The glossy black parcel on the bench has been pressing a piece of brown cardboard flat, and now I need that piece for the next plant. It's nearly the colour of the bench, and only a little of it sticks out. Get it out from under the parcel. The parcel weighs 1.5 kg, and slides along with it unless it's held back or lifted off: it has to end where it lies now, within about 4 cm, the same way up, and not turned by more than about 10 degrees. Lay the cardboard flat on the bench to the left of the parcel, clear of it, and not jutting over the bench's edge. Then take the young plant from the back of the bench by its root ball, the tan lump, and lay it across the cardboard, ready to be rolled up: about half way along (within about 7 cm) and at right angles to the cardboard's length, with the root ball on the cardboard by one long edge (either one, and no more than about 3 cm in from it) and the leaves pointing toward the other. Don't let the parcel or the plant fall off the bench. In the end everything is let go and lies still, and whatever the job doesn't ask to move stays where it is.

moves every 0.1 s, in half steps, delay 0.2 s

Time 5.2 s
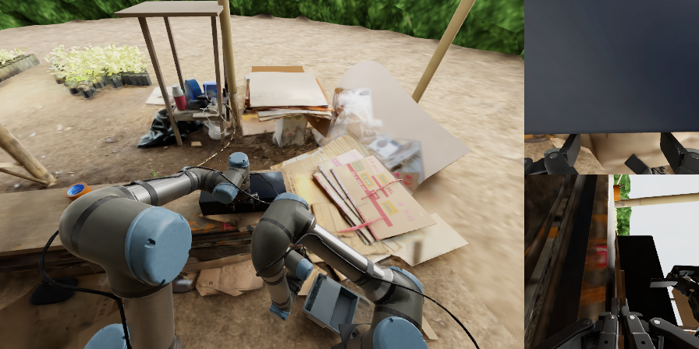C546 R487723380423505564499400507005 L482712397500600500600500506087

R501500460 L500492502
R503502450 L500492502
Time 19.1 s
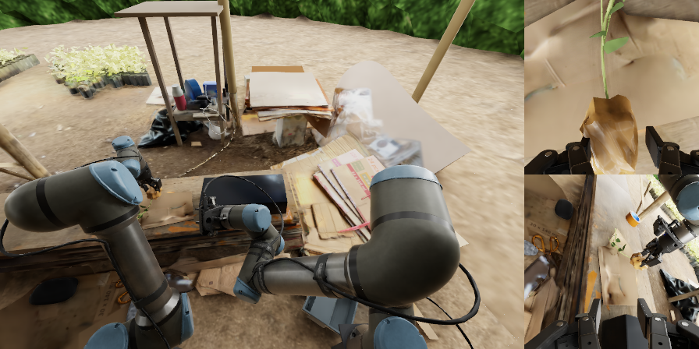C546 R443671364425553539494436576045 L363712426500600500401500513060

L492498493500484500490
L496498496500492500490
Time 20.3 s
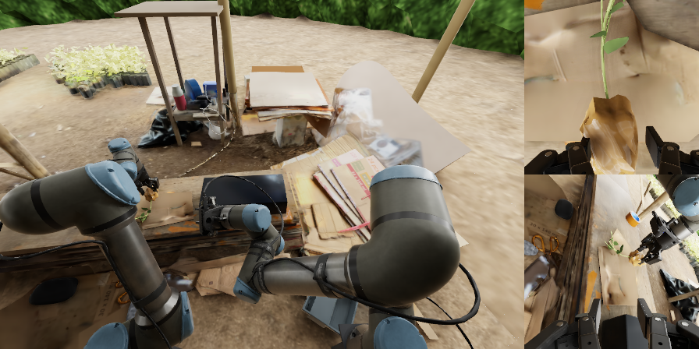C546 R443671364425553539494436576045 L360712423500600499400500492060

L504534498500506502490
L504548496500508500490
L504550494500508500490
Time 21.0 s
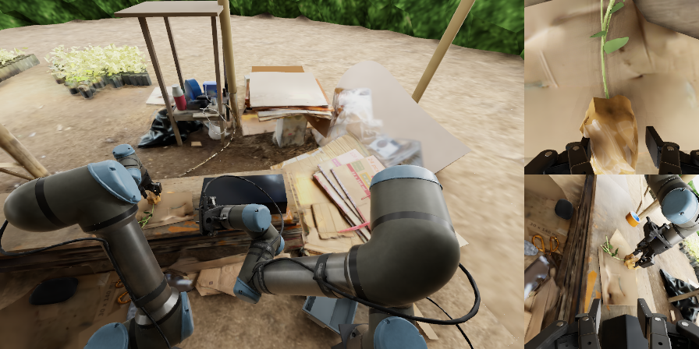C546 R443671364425553539494436576045 L361719423499600501400499497060

L500504498498500500527
L498504498500500500521
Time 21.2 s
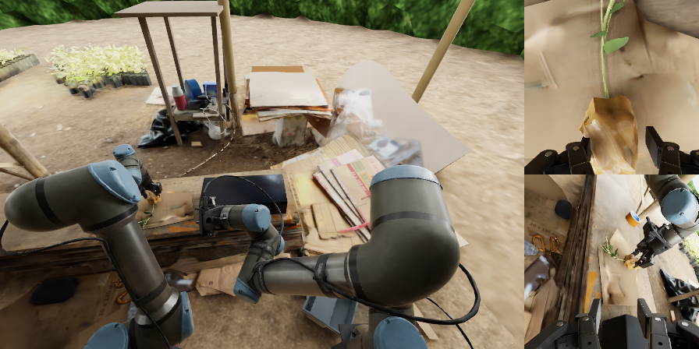C546 R443671364425553539494436576045 L361719423500600500400500497063

L500504498500500500508
L500504498
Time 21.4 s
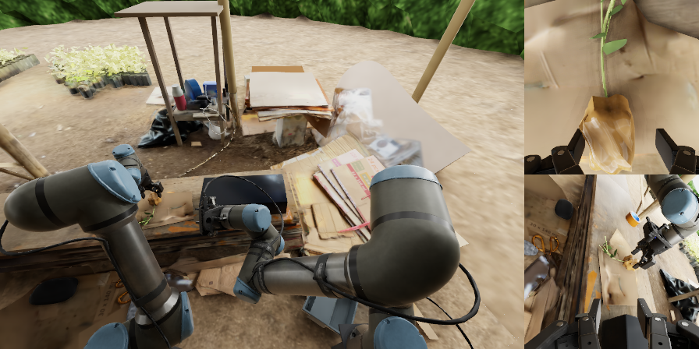C546 R443671364425553539494436576045 L361719423500600500400500497083

hold
hold
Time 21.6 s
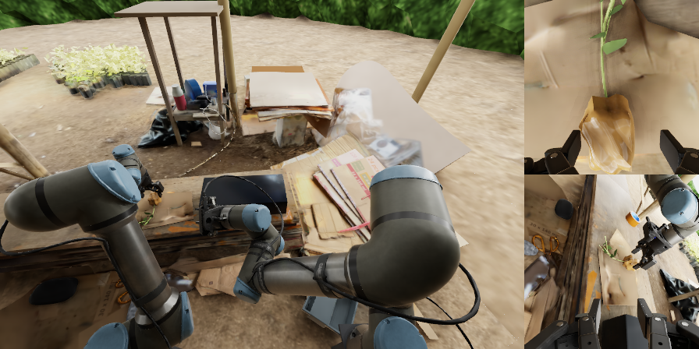C546 R443671364425553539494436576045 L361719423500600500400500497087

L500478498
L500456500
L500418502
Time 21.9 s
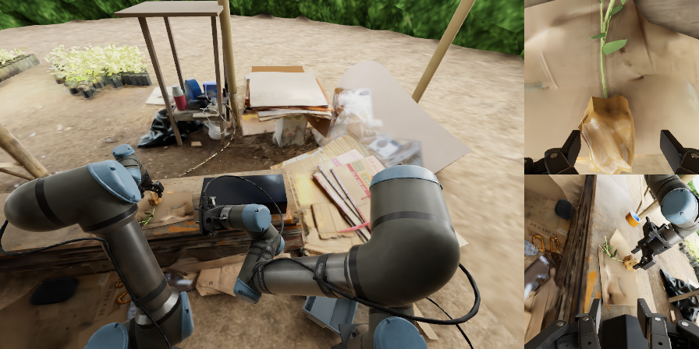C546 R443671364425553539494436576045 L361719423500600500400500497087

L500396506
L499374512
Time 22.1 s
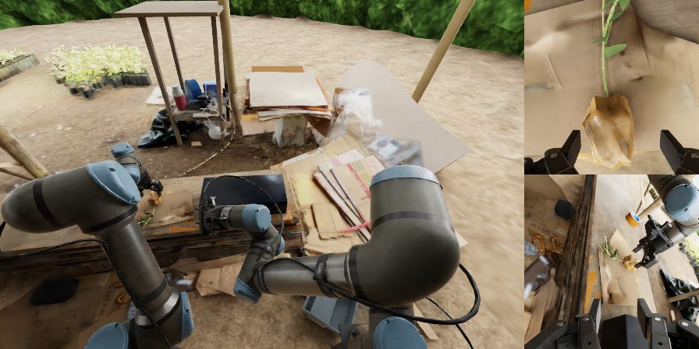C546 R443671364425553539494436576045 L361715423500600500400500497087

L499366520
L498368524
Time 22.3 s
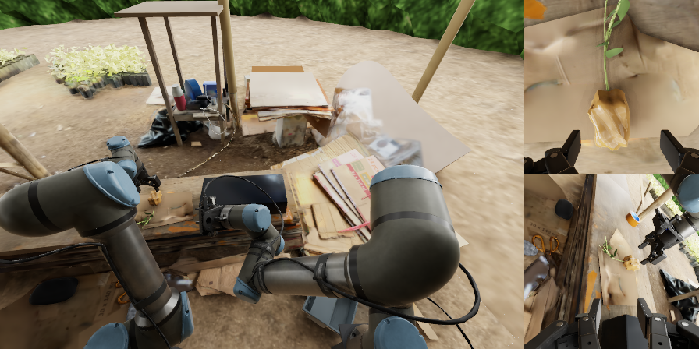C546 R443671364425553539494436576045 L361706423500600500400500497087

L500376522
L501406516
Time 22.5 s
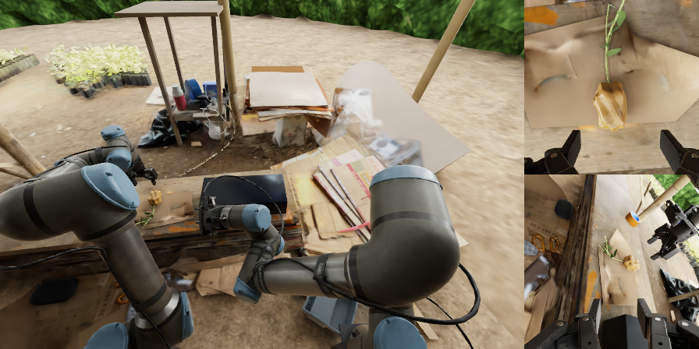C546 R443671364425553539494436576045 L361694425500600500400500497087

L501430512
L500466506
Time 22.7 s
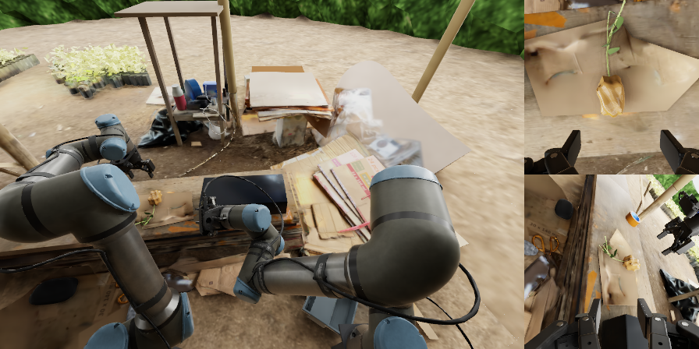C546 R443671364425553539494436576045 L361684427500600500400500497087

L500482504
L500494502
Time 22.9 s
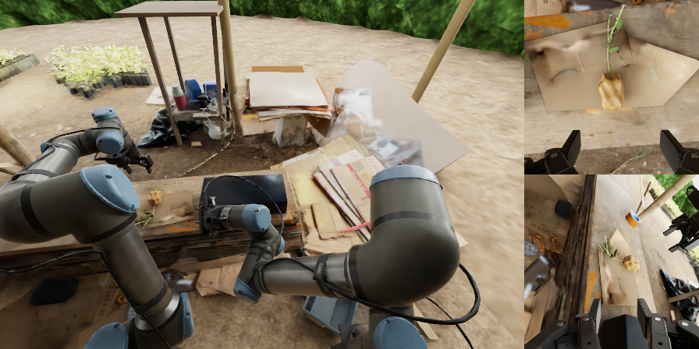C546 R443671364425553539494436576045 L361679428500600500400500497087

L500494502
L502496500
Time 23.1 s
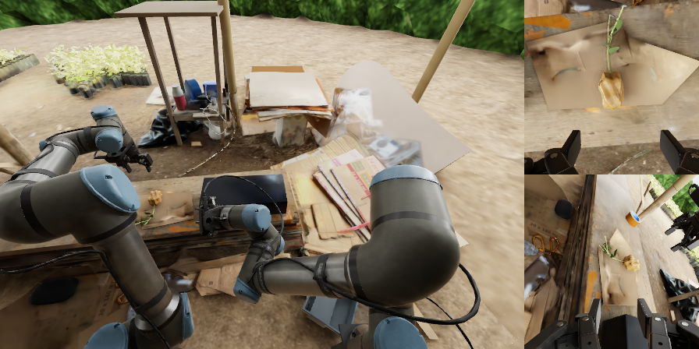C546 R443671364425553539494436576045 L361678428500600500400500497087

hold
hold
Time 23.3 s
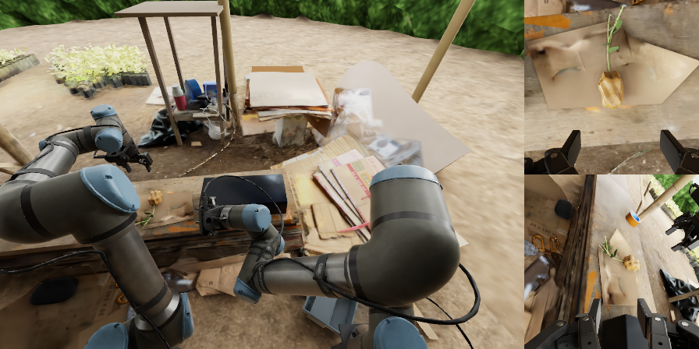C546 R443671364425553539494436576045 L361677428500600500400500497087

hold
hold
